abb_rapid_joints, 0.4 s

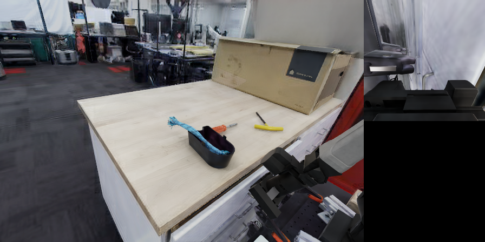R joints 19 89 21 2 9 -76, 259 18 -117, 44 -1 -90, 90 5 44, 36. Camera 98 558 393, 69 -55 -48, -59 -80 8
MoveAbsJ [19.0,88.8,21.0,2.4,8.6,-75.7], vmax, fine, tool0;
g_MoveTo 36.1;

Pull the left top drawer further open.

MoveAbsJ [18.5,89.7,20.9,3.7,8.6,-76.1], vmax, fine, tool0;
g_MoveTo 36.8;
